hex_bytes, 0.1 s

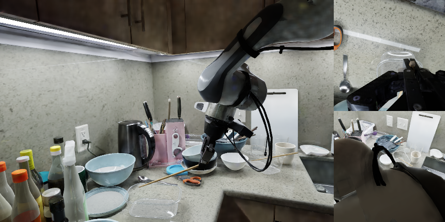R 103 287 652, -31 95 3, -12 -1 -99, 5. Camera 448, -1 15 99, 100 5 0

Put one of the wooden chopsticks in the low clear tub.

7EF81281E800800800FFF
